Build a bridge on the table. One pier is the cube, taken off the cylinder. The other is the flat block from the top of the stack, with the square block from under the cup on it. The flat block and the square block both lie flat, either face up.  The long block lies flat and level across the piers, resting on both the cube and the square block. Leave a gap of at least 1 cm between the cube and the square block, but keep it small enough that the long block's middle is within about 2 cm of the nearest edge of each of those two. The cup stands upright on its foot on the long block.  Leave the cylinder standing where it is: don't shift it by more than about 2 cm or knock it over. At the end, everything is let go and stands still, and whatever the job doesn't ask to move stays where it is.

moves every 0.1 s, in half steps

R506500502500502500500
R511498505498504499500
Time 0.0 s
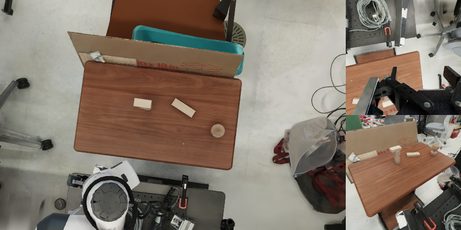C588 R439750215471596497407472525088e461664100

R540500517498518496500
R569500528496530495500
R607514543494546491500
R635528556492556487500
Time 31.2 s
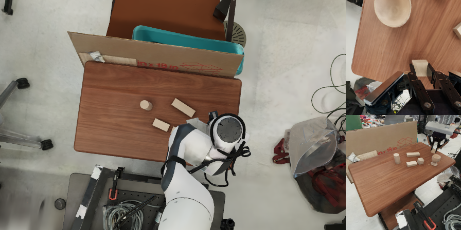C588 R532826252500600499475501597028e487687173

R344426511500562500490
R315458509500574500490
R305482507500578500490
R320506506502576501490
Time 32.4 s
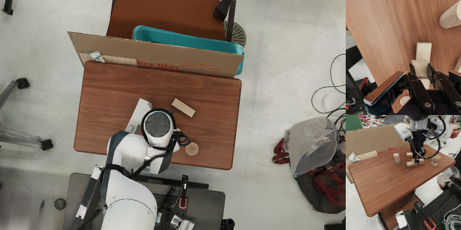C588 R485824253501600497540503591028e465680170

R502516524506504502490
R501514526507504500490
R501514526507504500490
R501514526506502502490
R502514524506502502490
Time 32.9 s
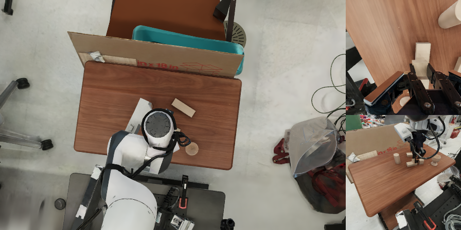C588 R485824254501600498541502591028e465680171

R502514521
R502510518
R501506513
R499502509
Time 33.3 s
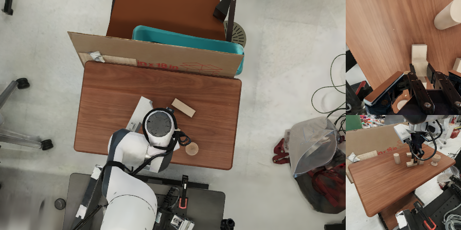C588 R485826256500600499542501591028e465681172

R499498504
hold
R498498499
R498498496
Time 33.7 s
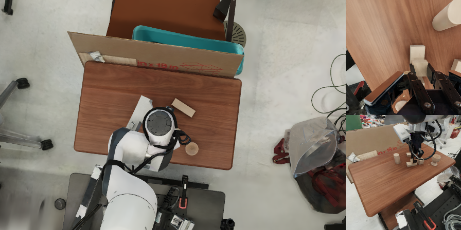C588 R485826257500600500542500591028e465682173

R498498496
R498498496
R499498494
R499498494
R501498496
R499498494
R498498496
R498498496
R498498496
R499498494
R501498496
R498504496
R498510496
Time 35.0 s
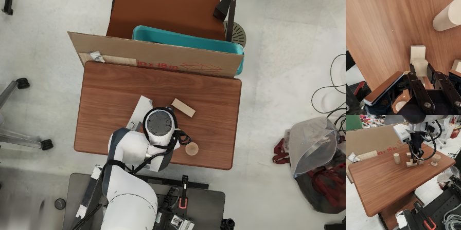C588 R485826257500600500542500591028e466682173

R498510496
R498508499
R500506500
R500506503
R500506503
R500506503
R500506503
R500506503
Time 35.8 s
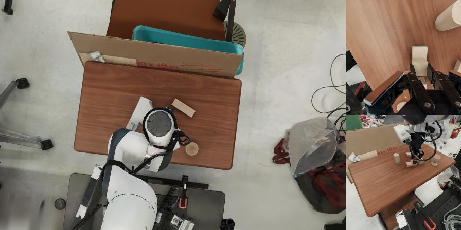C588 R484827256500600499542501591028e466682173

R500506503501500498540
R500504503501500498540
R502504504501500498540
R501502506501500498540
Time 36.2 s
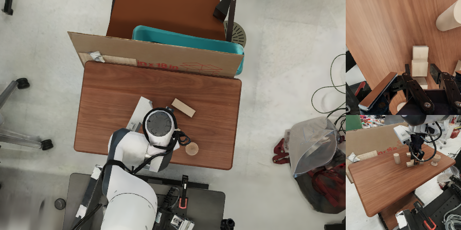C588 R484828256500600499542501591050e465682173

R503488507501500498540
R503474507501502498534
R529458528501506498525
R554442549500512500516
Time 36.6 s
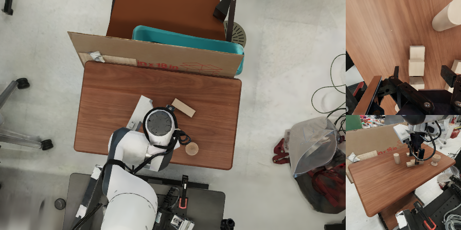C588 R485827257500600500542500591081e466682173

R588456576500522500507
R612476594497528500500
R598524583494524501500
R575568567493520500500
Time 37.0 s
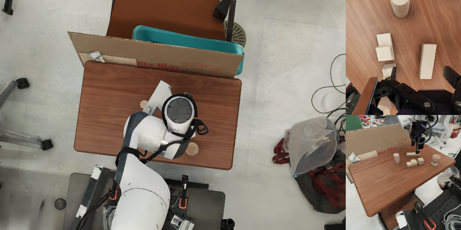C588 R500821269500600503551498586088e470686177

R541580542493512500500
R516572526493508500500
R503542520494504501500
R500516517
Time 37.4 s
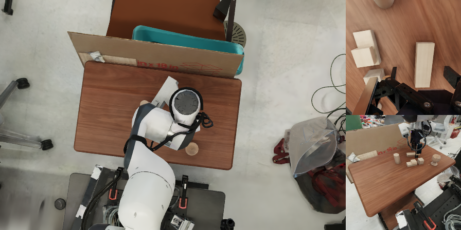C588 R504832272500600500553500585088e471694184

R499498514
R500492510
R500492507
R499494504
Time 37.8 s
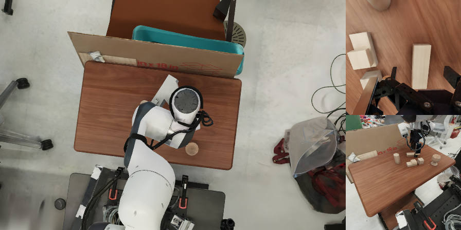C588 R504832273500600500553499585088e471695184

R499496502
hold
hold
hold
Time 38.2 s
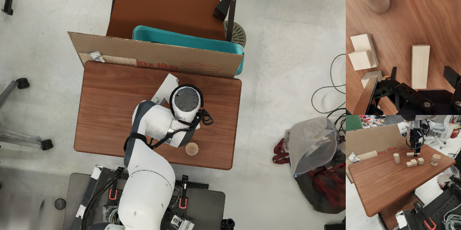C588 R503831273500600499555501584088e471695184

hold
hold
hold
hold
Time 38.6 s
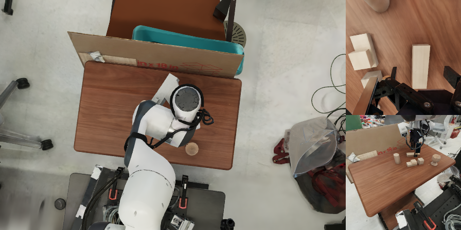C588 R504831273500600499555501584088e471695184

hold
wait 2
R500500500501500498460
R500500500501500498460
R500500500501500498460
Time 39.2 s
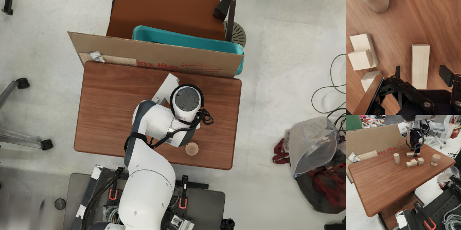C588 R504831273500600499555501584072e471695184

R500500500501500498460
R500500500501500498460
R500500500501500498460
R500500500501500498460
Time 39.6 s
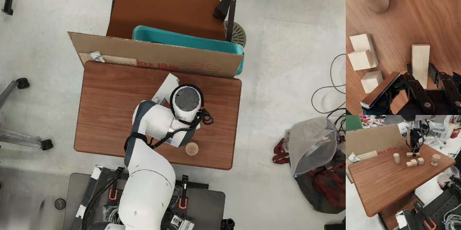C588 R504831273500600499555501584034e471695184

R500500500501500498462
R498488499501500498472
R500476497501500498472
R485442477500494500472
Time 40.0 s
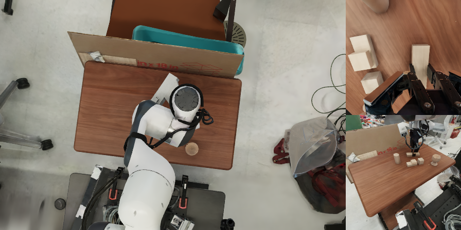C588 R503831274500600500555501583029e471694184

R473406456500488500490
R450404412500478500490
R429414372498470499490
R431452364497470500490
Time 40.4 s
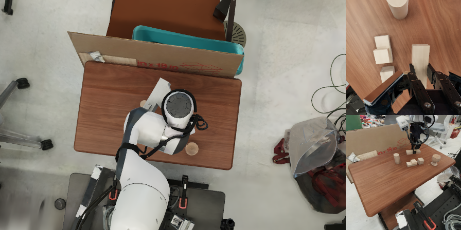C588 R498822270500600500550500587029e469687178

R439486372498472499490
R465504408498480499490
R485512439501486498490
R499506467501490498490
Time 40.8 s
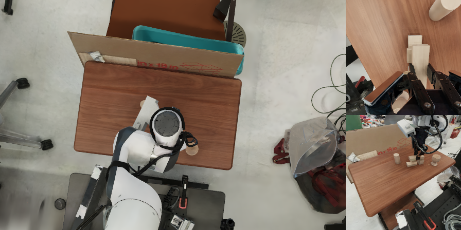C588 R490823255500600499542501591029e467680171

R504500481501492498490
R504492488501492498490
R504490491503494500490
R506490492503494500490
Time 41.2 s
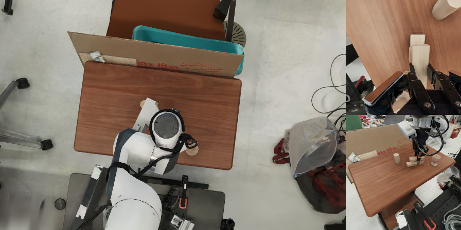C588 R490823255500600499541501591029e467680170

R504490491503494500490
R504490491
R504490491
R505492494
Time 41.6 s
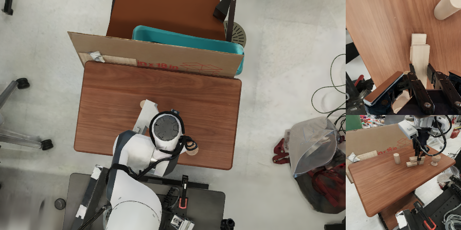C588 R490823254500600500539500592029e467679169

R505496496
R504498498
hold
hold
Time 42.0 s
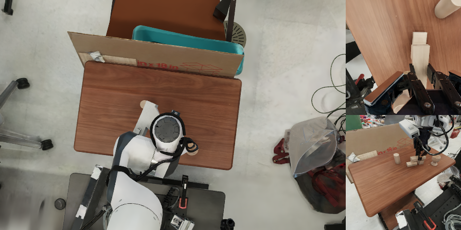C588 R490822253500600500539500592029e467678169

R500504503
R500504503
R500504503
R500504503
R500504503
R500504503
R500504503
R500504503
R500504503
R500504503
R500502503
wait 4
R499506504
R499512504
R499512504
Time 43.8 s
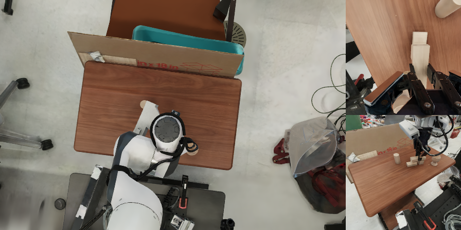C588 R490822253500600500539500592029e467679169

R499510504
R498506503
R496502505
R498500503
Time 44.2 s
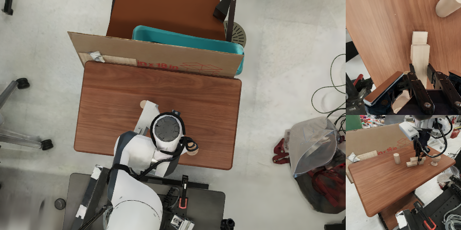C588 R491824253501600500538500592029e467679170

R496500502
hold
hold
R497500500499500502540
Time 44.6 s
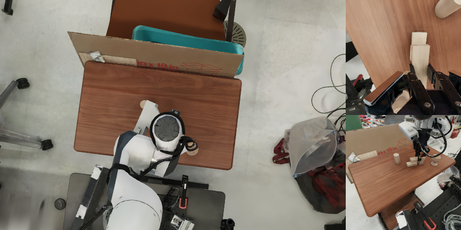C588 R491824254501600500538500592029e467680170

R498500499499500502540
R498500499499500502540
R498500499499500502540
R500488497499500502540
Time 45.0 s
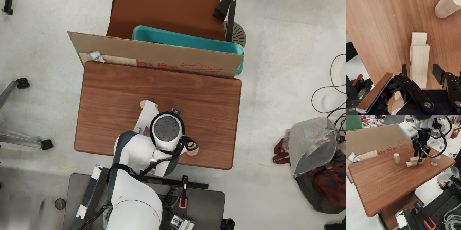C588 R490824254501600500538500592059e467679170

R501476496499502502534
R521450478499502502525
R542426456497504500516
R578428420497504500506
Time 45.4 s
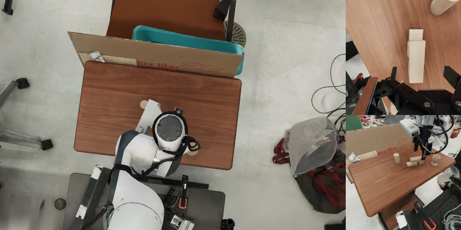C588 R494820254500600501540499592088e468678168

R605442389497504500500
R602476379
R587504383497500500500
R547514418
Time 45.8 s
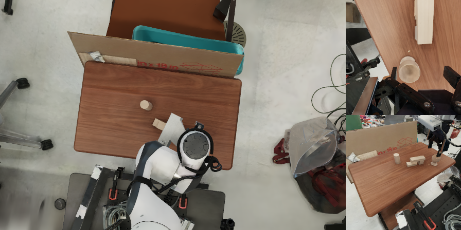C588 R510817240500600499543501590088e472674161

R516516450
R496508475
R491500486
R493498490
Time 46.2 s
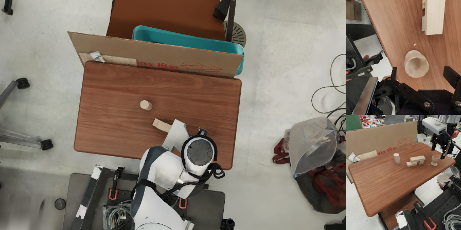C588 R512819237500600498543502590088e473674161

R494496491
R494496491
R494496491
R493496490
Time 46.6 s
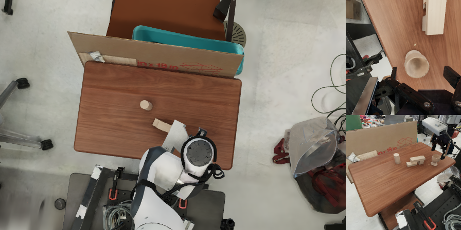C588 R512820236500600499542501591088e473674161

R493494493
R496492495
R500492497
R501492498
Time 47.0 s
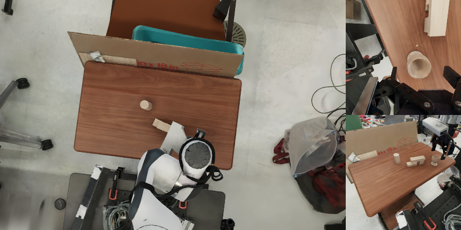C588 R511819236500600500542500591088e473673160

R501496498
hold
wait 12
R502514501
R503526502
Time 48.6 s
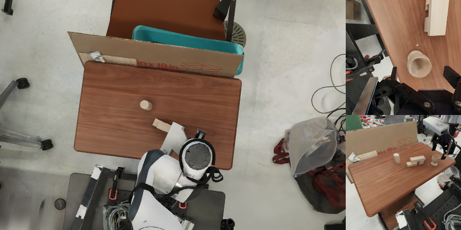C588 R511819235500600500542500591088e473673160

R502534504
R504540505
R505532511
R504522515
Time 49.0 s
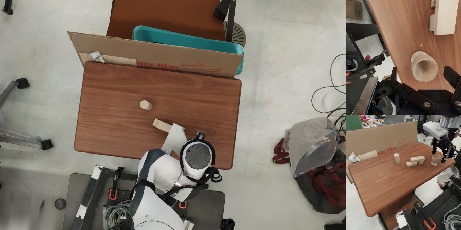C588 R511823234500600498542502591088e473675162

R503512517
R504504518
R503502517
R503502517
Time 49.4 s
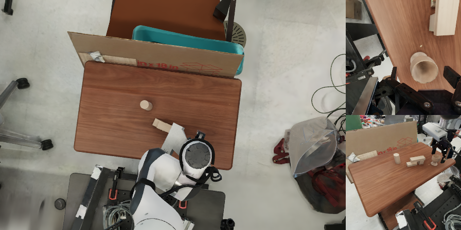C588 R511824235500600499542501591088e473675163

R503502512
R504504508
R505502504500500500460
R504502501500500500460
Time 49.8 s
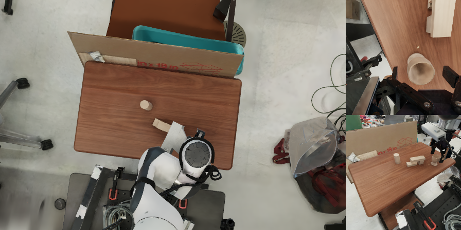C588 R511824236500600500542500591086e473676164

R503500500500500500460
R500500500500500500460
R498498499500500500460
R498498499500500500460
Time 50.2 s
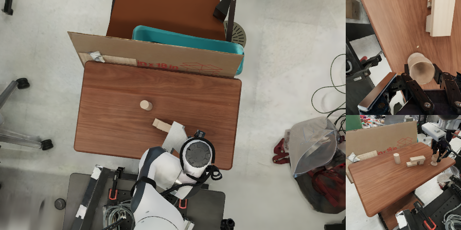C588 R511824236500600500542500591047e473676164

R498488499500500500460
R498478499500500500460
R493442503500500500460
R489408505
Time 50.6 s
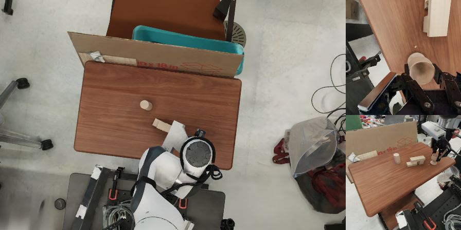C588 R511822238500600501542499591047e473675163

R460388525
R433380541
R405412560
R388452572494502498490
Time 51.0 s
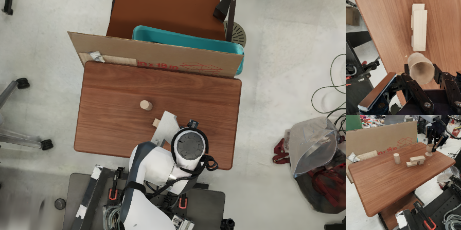C588 R502808247499600503541498591047e470671157

R405494560492502497490
R430524546492504497490
R468534524491504496490
R494532508491504496490
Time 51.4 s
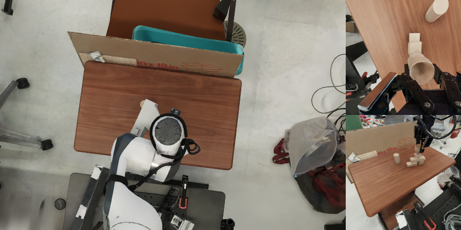C588 R490809254498600502540499592047e467673161

R506520502494504495490
R506510499495504496490
R506502499497504498490
R504498498497504498490
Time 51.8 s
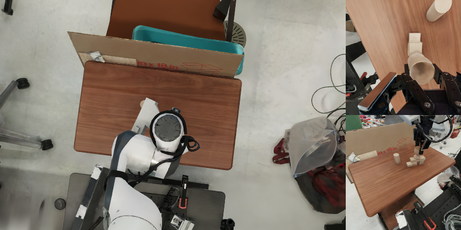C588 R490812254499600501540500592047e467675163

R505498496497504498490
R505498496497504498490
R504498495497504498490
R504498495
R504498495
R504498495
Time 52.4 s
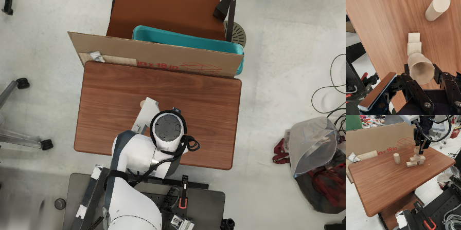C588 R490812254499600500542500591047e467675163

R504498495
hold
hold
hold
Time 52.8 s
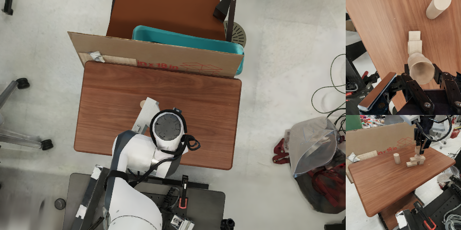C588 R491811254500600499542501591047e466675163

hold
hold
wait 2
R500508500
R500514500
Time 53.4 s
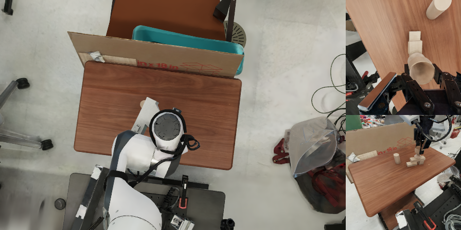C588 R491812254500600499542501591047e466675163

R500514500
R500512500
R500508503
R499504504
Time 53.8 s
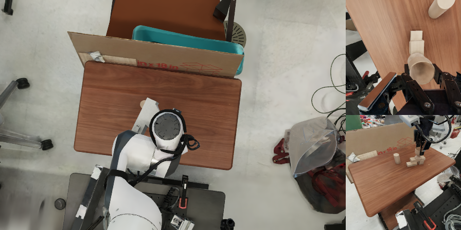C588 R491813253500600498542502591047e466675164

R499504504
R499504504
R499504504
R499502504
R498502506503500500540
R499502504503500500540
R498502503503500500540
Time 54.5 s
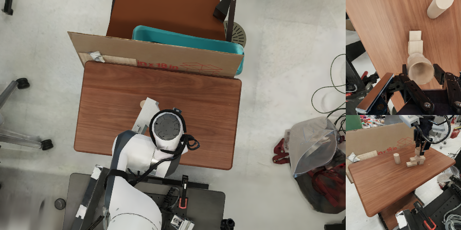C588 R491813254501600499542501591059e466675164

R497502500502500501534
R497486498500500500525
R497470498500500500516
R497436498500500500507
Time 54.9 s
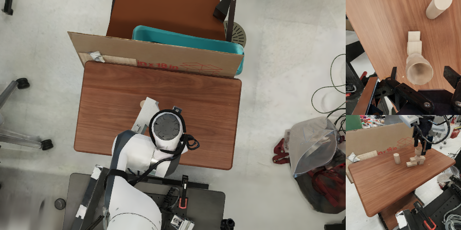C588 R491813255501600500541500591088e466675163

R498404496
R496378475
R493362455
R491378437
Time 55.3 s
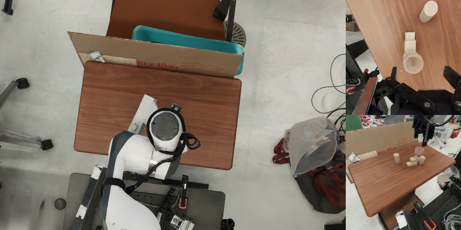C588 R490798256501600501541498591088e466671156

R490400426
R490438431
R494468444
R496486458
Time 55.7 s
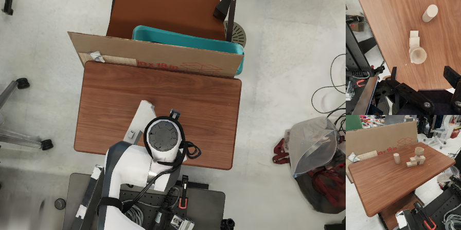C588 R489789251500600502541498591088e467666147

R499494467
R500496473
R501492478
R501490486
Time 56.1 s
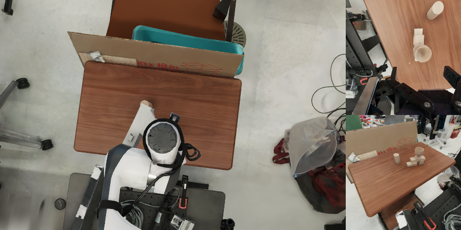C588 R489790248501600500542500591088e467666146

R499490492
R500494497
hold
hold
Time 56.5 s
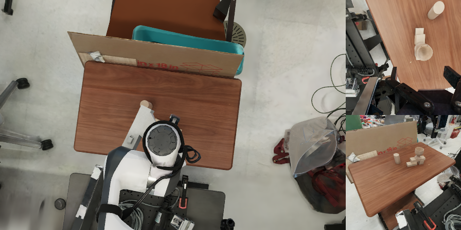C588 R489788246501600500542500591088e467665144

R500504503
R500504503
R500504503
R500504503
R502504504
R502502504
R502502504
R502502504
R502502504
R502502504
R502502504
R502502504
R502500504
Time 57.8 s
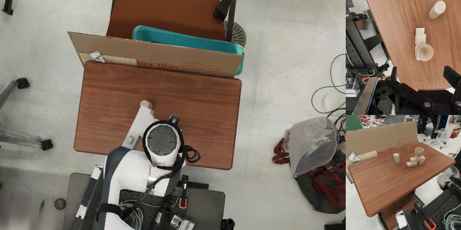C588 R489788246501600499542500591088e467665144

R501500506
R501498506
R501498506
R502498504
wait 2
